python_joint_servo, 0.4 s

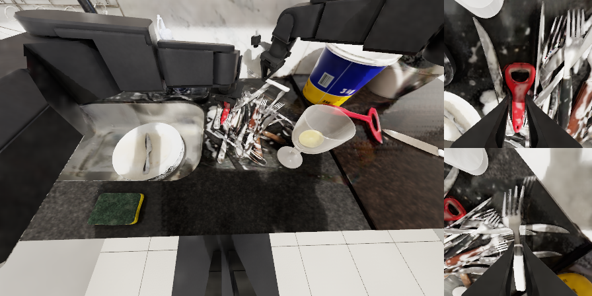R joints -95 26 109 -62 -99 11 68, 703 -157 68, 11 11 -99, 71 -70 0, 14. L joints 83 -11 -96 88 98 64 -64, 599 -3 18, 16 -4 -99, -23 -97 0, 28. Torso joints 80. Base. Camera 215 25 357, 50 -2 -87, -1 -100 1
right.servo_j([-1.656, 0.451, 1.907, -1.089, -1.735, 0.191, 1.190])
right.gripper.move(0.014)
left.servo_j([1.441, -0.193, -1.667, 1.541, 1.708, 1.113, -1.112])
left.gripper.move(0.028)
torso.move(0.080)
base.move(0.000, 0.000, 0.000)

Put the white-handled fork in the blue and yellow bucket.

right.gripper.move(0.009)
left.servo_j([1.431, -0.189, -1.674, 1.516, 1.705, 1.089, -1.109])
left.gripper.move(0.029)
